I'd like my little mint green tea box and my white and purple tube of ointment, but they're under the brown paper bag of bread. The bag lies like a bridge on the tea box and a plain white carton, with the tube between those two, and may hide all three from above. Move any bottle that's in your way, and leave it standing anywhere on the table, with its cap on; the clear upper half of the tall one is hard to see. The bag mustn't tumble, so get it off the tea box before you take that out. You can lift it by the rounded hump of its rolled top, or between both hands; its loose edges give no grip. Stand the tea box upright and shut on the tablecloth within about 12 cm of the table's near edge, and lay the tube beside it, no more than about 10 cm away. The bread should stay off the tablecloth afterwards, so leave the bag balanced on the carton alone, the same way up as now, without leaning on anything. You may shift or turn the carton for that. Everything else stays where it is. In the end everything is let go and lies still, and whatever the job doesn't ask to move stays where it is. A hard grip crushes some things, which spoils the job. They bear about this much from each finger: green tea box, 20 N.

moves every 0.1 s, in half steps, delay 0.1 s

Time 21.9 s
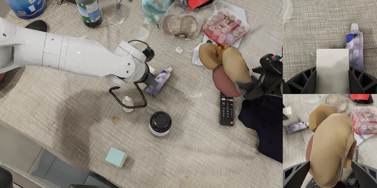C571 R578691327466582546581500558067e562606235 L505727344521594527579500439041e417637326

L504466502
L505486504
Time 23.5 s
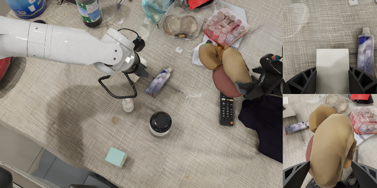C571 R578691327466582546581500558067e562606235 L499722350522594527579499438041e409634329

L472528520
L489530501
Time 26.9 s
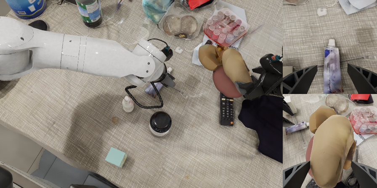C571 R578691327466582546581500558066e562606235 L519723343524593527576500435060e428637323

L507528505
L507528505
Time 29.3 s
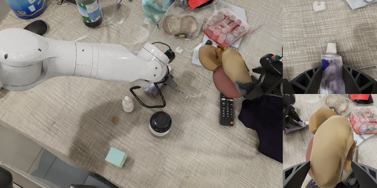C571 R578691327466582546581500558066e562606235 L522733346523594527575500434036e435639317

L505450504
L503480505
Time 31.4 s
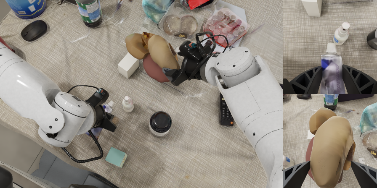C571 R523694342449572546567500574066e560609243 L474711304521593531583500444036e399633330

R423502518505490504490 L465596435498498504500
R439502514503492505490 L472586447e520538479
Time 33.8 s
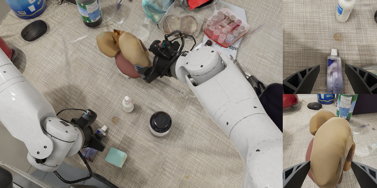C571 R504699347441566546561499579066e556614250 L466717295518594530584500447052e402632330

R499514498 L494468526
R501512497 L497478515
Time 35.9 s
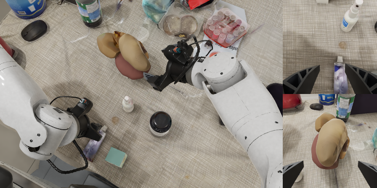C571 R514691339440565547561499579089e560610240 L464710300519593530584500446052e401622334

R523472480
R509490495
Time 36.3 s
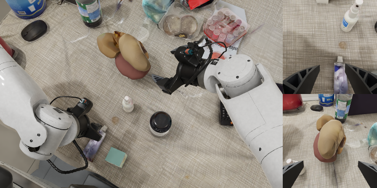C571 R518686336440565547561499579089e562607235 L464710300519593530584500446052e401622334

hold
hold
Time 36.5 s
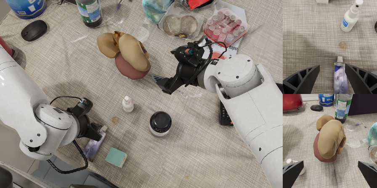C571 R518686335440565547561499579089e562607235 L464710300519593530584500446052e401622334

hold
hold
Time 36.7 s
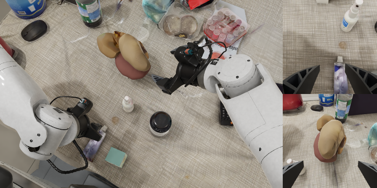C571 R518686335440565547561499579089e562607235 L464710300519593530584500446052e401622334

hold
hold
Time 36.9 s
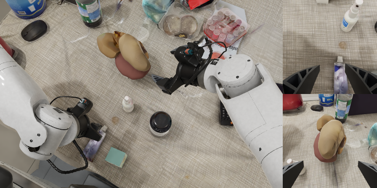C571 R518686335440565547561499579089e562607235 L464710300519593530584500446052e401622334

hold
hold
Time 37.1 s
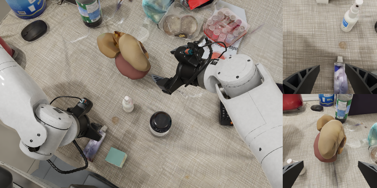C571 R518686335440565547561499579089e562607235 L464710300519593530584500446052e401622334

hold
hold
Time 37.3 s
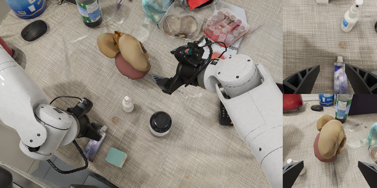C571 R518686335440565547561499579089e562607235 L464710300519593530584500446052e401622334

done
